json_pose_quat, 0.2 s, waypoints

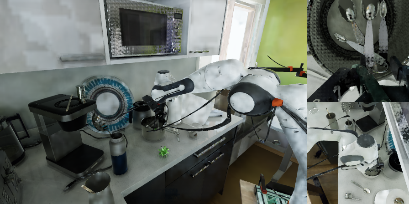R 694 -308 112, 15 -16 -97, 81 -54 22, 43. Camera 331 525 586, 41 -84 -36, -90 -43 -1
{"arm": {"position": [0.694, -0.308, 0.112], "rotation": [0.109, 0.877, 0.467, 0.030], "gripper": 0.043}}

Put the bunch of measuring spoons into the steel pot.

{"arm": {"position": [0.693, -0.300, 0.096], "rotation": [0.105, 0.878, 0.465, 0.047], "gripper": 0.004}}
